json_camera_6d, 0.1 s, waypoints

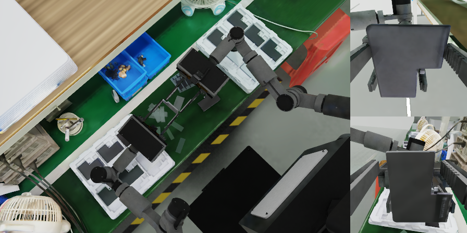R 2 -43 957, -66 75 -6, -75 -65 10, 56. L -24 -25 1010, 65 -75 -7, -75 -66 10, 65. Camera 1187, 0 -25 -97
{"right": {"position": [0.002, -0.043, 0.957], "rotation": [-0.035, -0.106, -0.994, -0.753, -0.652, 0.096], "gripper": 0.056}, "left": {"position": [-0.024, -0.025, 1.010], "rotation": [0.117, 0.014, 0.993, -0.748, -0.656, 0.098], "gripper": 0.065}}

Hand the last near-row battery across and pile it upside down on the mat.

{"right": {"position": [0.002, -0.043, 0.957], "rotation": [-0.037, -0.106, -0.994, -0.751, -0.653, 0.098], "gripper": 0.056}, "left": {"position": [-0.020, -0.026, 1.010], "rotation": [0.123, 0.012, 0.992, -0.749, -0.654, 0.101], "gripper": 0.054}}
